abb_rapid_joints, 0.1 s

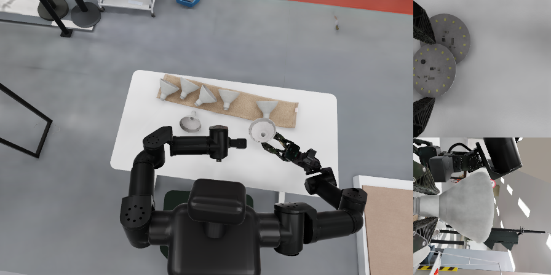R joints -24 -69 75 -81 -72 -63 44, 398 -237 213, 48 87 14, 87 -49 7, 33. L joints -67 8 -92 -93 33 82 -23, 387 -42 9, 10 -6 -99, -99 0 -10, 76. Camera 13 33 1354, 31 -1 -95, 2 -100 1
T_ROB_R: MoveAbsJ [-24.3,-68.5,75.3,-81.2,-72.1,-63.4,44.1], vmax, fine, tool0;
T_ROB_R: g_MoveTo 33.4;
T_ROB_L: MoveAbsJ [-67.2,8.0,-91.6,-93.2,32.6,82.3,-23.3], vmax, fine, tool0;
T_ROB_L: g_MoveTo 76.2;

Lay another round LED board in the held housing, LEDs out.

T_ROB_R: g_MoveTo 0.0;
T_ROB_L: MoveAbsJ [-70.4,9.5,-88.5,-99.1,34.9,87.6,-24.1], vmax, fine, tool0;
T_ROB_L: g_MoveTo 66.1;
